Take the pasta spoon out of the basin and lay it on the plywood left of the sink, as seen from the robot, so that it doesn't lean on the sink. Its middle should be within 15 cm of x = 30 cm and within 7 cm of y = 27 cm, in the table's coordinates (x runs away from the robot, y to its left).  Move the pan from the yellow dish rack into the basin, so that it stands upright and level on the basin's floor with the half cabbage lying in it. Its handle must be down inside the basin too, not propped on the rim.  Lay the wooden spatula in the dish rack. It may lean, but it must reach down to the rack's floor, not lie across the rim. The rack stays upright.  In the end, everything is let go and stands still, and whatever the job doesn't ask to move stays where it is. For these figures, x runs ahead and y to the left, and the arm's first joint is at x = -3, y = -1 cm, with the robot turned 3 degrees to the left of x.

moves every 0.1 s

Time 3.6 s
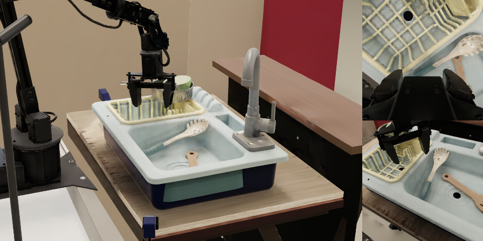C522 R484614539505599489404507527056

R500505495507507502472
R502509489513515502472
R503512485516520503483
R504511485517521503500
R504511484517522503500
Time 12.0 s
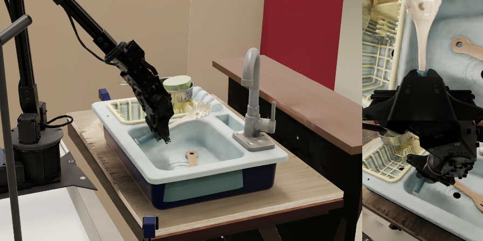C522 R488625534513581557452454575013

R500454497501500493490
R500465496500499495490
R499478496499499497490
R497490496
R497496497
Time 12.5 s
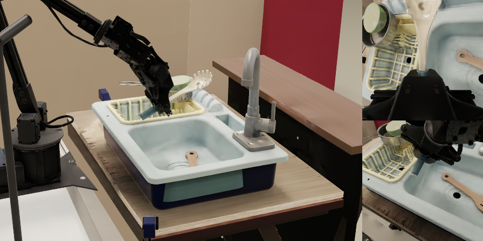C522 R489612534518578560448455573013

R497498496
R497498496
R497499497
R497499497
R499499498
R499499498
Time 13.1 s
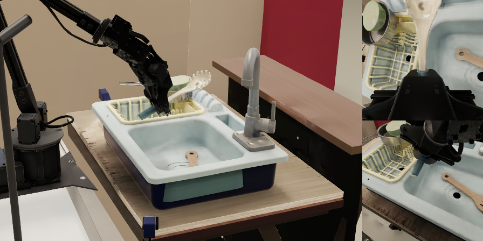C522 R488612533517579559448456574013

hold
hold
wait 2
R498496509498499500490
R497493518496498501490
R494486536494495500490
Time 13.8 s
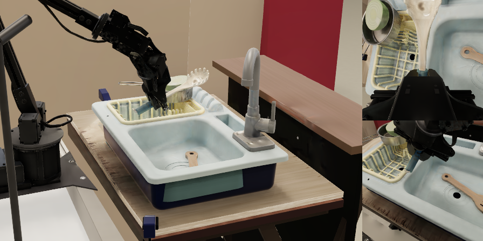C522 R486610537514582555451457576013

R492481549492494501490
R489481560491491500490
R488486565491490500490
R486493569491489501490
R486501569490490503490
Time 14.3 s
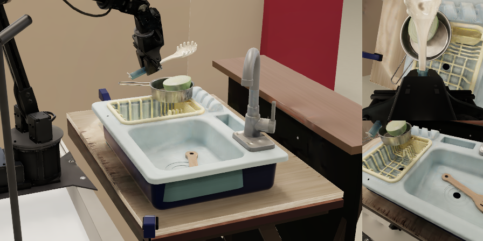C522 R481603566507591541444470577013

R484504569490490504490
R484504569490491503490
R484516565488490504490
R485527561487490504490
R489549540486491505490
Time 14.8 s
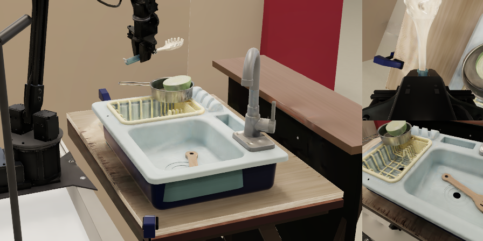C522 R475608597498597523435481574013

R492564523486491505490
R496569509490494503490
R499568502495496502490
R497555500498497501490
R495546499
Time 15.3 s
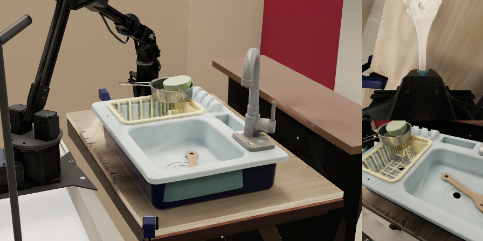C522 R475637601494599511432488572013

R495530500
R495518500
R495510501500499501515
R495506501500499501515
R496504501500499501512
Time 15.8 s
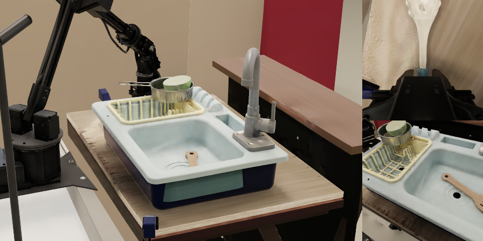C522 R475642600495599510431489572026

R495504501
R495505501
R496504501
R497502500
hold
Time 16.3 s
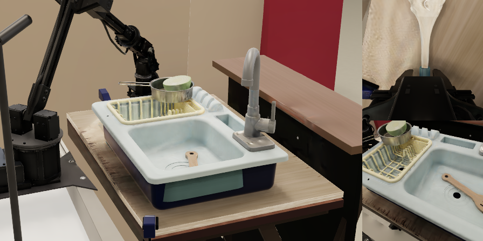C522 R474643600494599510430489571026

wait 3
R500490500
R499481500
R499463500501497500511
R500447501502494499511
R501436502503492497506
R502430503503490497500
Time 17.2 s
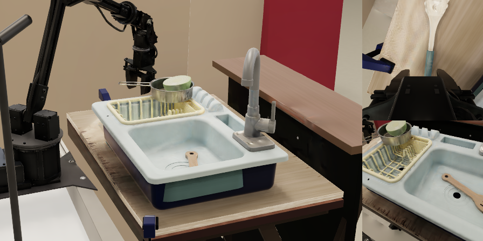C522 R473623600492599510424487564036

R507436488503488496500
R512442473503487495500
R518463454501488495500
R525483440501491495500
R525494434500493496500
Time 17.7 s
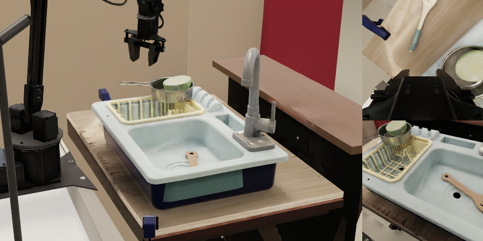C522 R478605582493599512410489541037

R524495435501493497500
R524496435501493497500
R523496436502493497500
R522497436502493497500
R521497437502494497500
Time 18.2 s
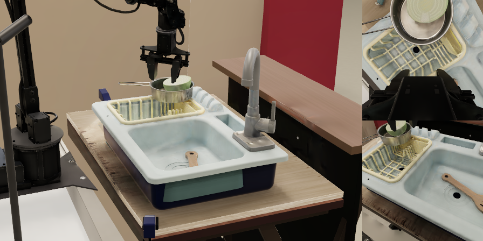C522 R491604550497599512402494521037

R520497437502494498500
R519497437503494499500
R519507441503494498500
R518518443503493499500
R514536454503493500500
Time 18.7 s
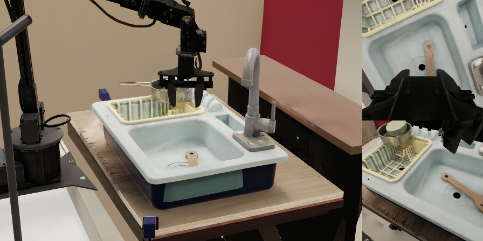C522 R501609521499599514400499500037

R513550463503494500500
R507550477502496501500
R504545486502499501500
R501530496
R499519501
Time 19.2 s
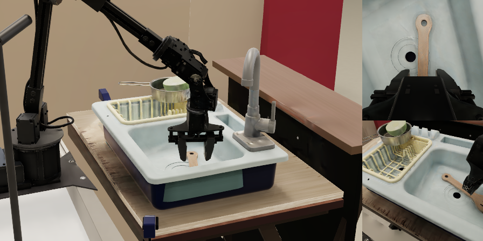C522 R505629512498599515400500492037

R500508502
R500502501
hold
hold
hold
R500508504
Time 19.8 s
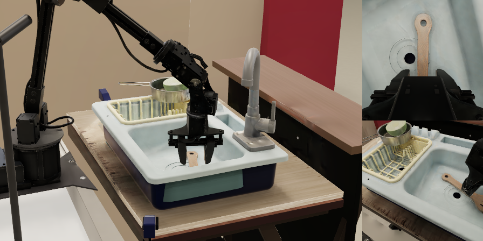C522 R505631512499599516400500493037

R500517505
R499517504
R499513504
R499507503501500500463
R500502502501501500463
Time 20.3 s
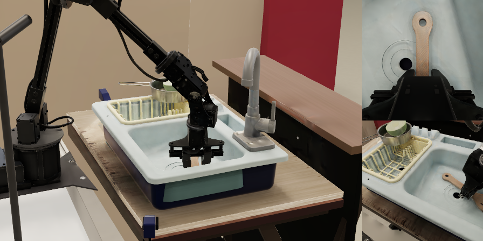C522 R505637513500599517400501493022

R499501502500500501477
R499501501500501501478
R499501501501501501478
R499501502501500501478
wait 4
R500490500
R501480499
R502467498
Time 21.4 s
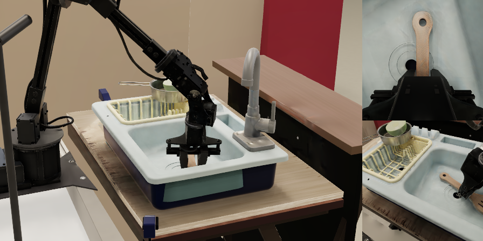C522 R504634514495598519400496493022

R504458497499500497490
R505452496498500496490
R503451496498500497490
R503462495497499497490
R502475493496499497490
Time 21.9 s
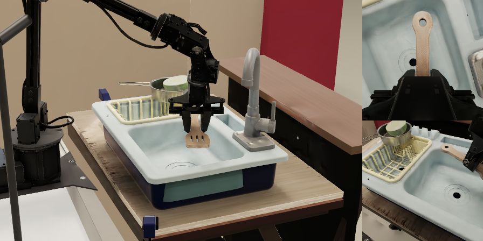C522 R505615516497597522400498494022

R501487493496499498490
R501492493496500498490
R500495493496500499490
R500494493496499499490
R500495493496499499490
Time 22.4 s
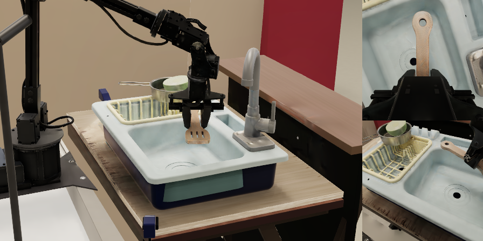C522 R505614515497598521400498494022

R500495493496499499490
R501496495
R500498498
hold
hold
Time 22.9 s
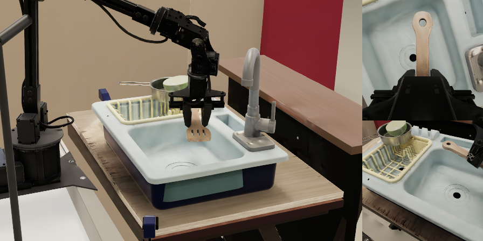C522 R505613514498598519400499493022

hold
hold
R496500510502508498490
R493500520504516497490
R489499532506521495490
R486499541508525494490
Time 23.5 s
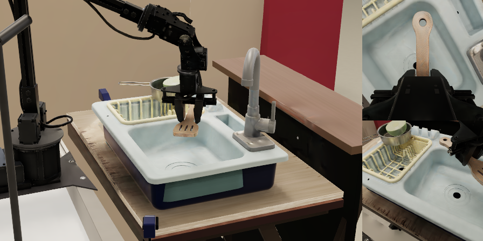C522 R502613520507598519402503520022

R483496547510526494490
R482494548510526494490
R482494548510525494490
R480495547509524494490
R482498541507524494490
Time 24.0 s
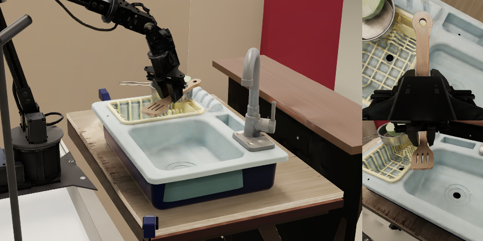C522 R493610543528593523428504569022

R483501536506522494490
R487504529506522494490
R488507524506523494490
R491518516506522495490
R493528512505519496490
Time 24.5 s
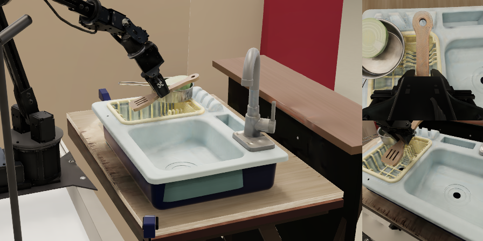C522 R489613553549586514471500596022

R495537506502510499490
R495540503
R496530500
R496519500
R498508501499499501514
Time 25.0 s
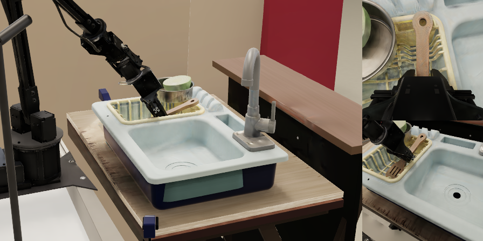C522 R489626554551585512477501597022

R498505501499499501509
R498504501500498501506
R498503501
R498503501
R498503500
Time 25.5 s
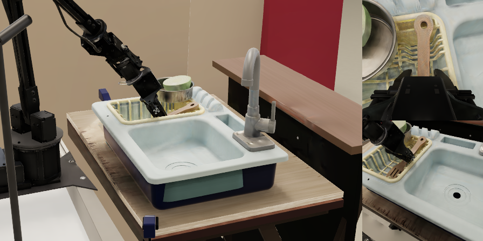C522 R488626554551585512477500597030

R498503500
R498502500
hold
hold
hold
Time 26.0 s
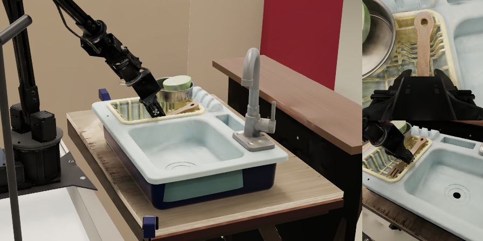C522 R488626554551585512476501597030

hold
R501492500
R502484499
R495472499501505505512
R488461499500508509512
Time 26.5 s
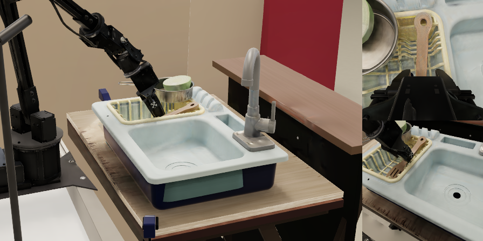C522 R486621553545589508476504597037

R482458507500510515507
R475460515500511520500
R479473532500510521500
R484486544499510520500
R491501544498509519500
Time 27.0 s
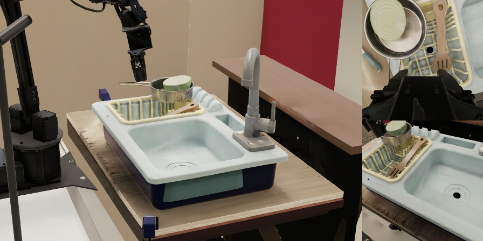C522 R477607565515599500492502600041

R498508540498508517500
R502510525498506512500
R503510513499504507500
R500504505500503504500
hold
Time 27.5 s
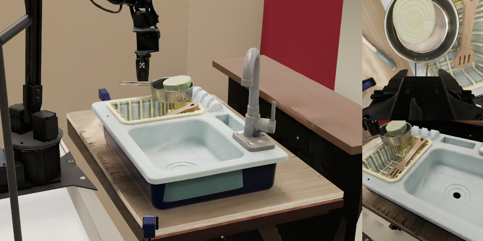C522 R478611575502600496497504600041

R498499501
R498499501
R498499501
hold
hold
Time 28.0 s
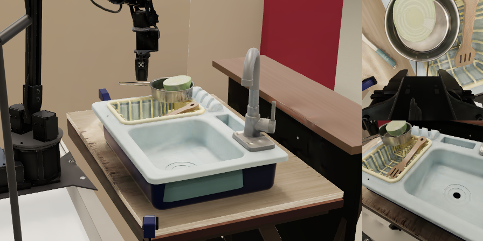C522 R477610575500600497498503600041

hold
hold
R499505500
R499511500
R498515500
R498517500
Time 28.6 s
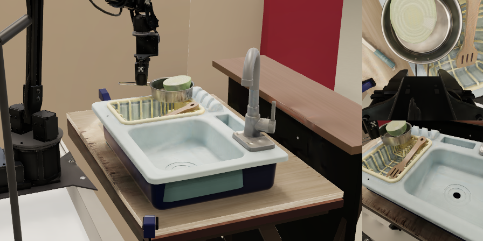C522 R477614575500600496499504600041

R499514500
R500509500
R500505500501499500460
R499503500501499500460
R499501500500500500473
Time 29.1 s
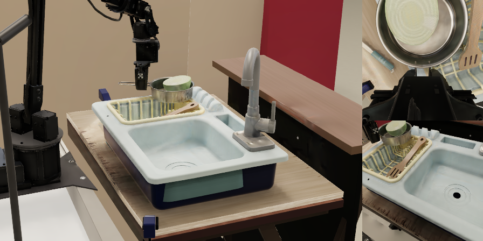C522 R477617575500600496499504600020

R499501501500499499480
R499501500500499499480
R500501500500500500480
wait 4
R501495499
R501490499
R500482500
R499479500
R502479502
R502483501
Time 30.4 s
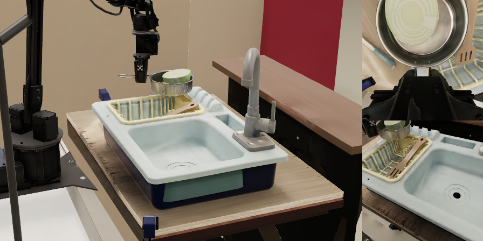C522 R476612575498600495499505600020

R501489501
R501492500
R500494501
R501494501
R500495500
R501494500
R501495500
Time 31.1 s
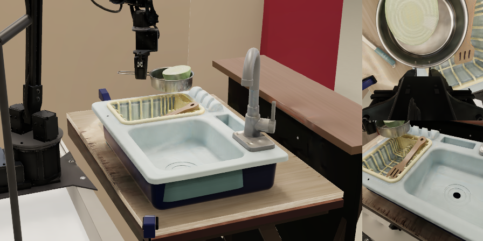C522 R477610575499600496499504600020

R501498500
hold
hold
R502498490500504500490
R505497480500509499490
R511495462501519499490
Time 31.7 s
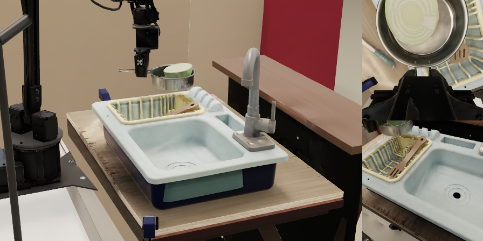C522 R478608570499600497507503600020

R516496448501525500490
R518496445501527500490
R516497446501527500490
R515501448501525500490
R515503448502525500490
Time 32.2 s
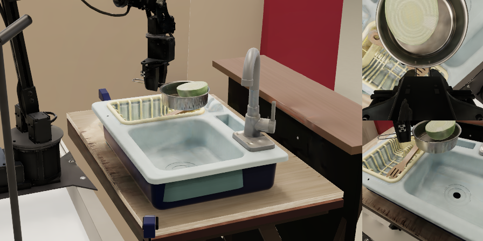C522 R486607543498600497549504587020

R515512448502523499490
R516520448501520499490
R511538460501512501490
R508554472501505501490
R501554486501502503490
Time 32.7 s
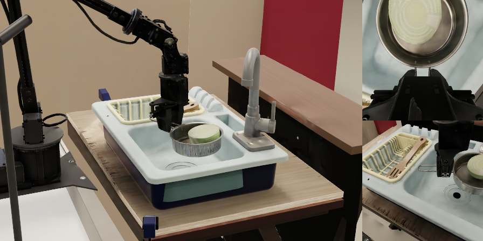C522 R493622524501600499567500574020

R497545495500502503490
R497529499
R498517501
R499509501
R498505501
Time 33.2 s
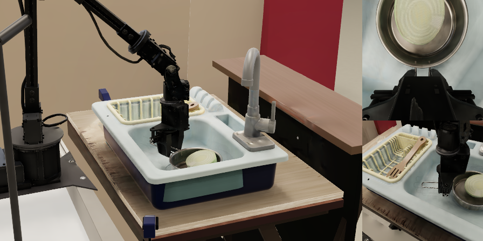C522 R493632523499600499568501574020

R499504501
R499504501
R498504500
R499503501
R499502501
R499502500
R499502500
hold
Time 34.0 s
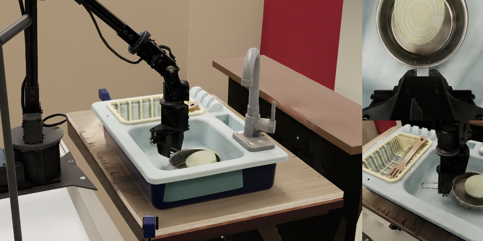C522 R493632523500600499568501573020

R499501501501500500516
R499501500500500500516
R499501499500500501513
hold
hold
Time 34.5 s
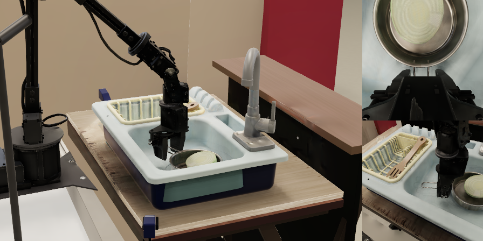C522 R493633523499600500569501573034

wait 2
R500490500
R500482500
R501466500500500499521
R503453500500500498521
R504452499500500497512
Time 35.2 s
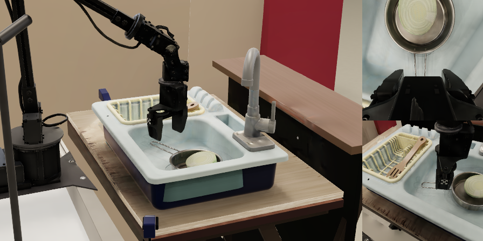C522 R492620523496600500568502573054

R502456498
R502469498
R502480498
R501491498
R501495497
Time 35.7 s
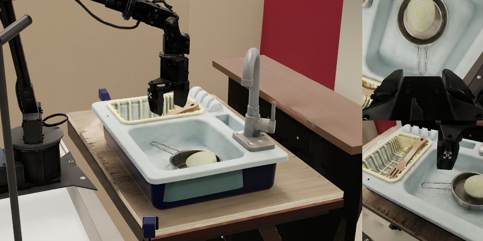C522 R493609524498600501568501573054

R500497497
R500497498
R501497498
R500497498
R500498498
hold
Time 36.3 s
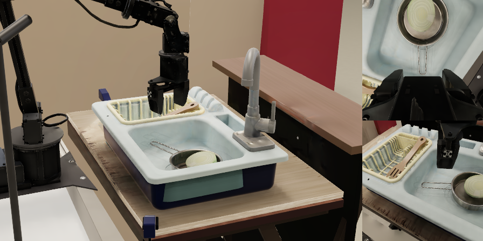C522 R493609524498600501568500573054

hold
hold
hold
hold
hold
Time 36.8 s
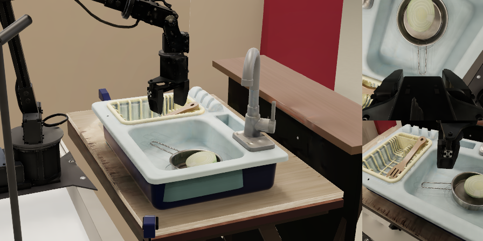C522 R493609523498600501568500573054

hold
hold
hold
hold
hold
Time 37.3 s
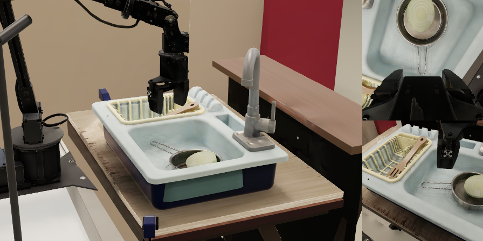C522 R492609523498600501568500573054

hold
hold
hold
hold
hold
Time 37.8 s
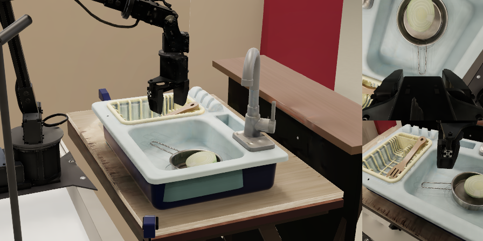C522 R492609523498600501568500573054

done
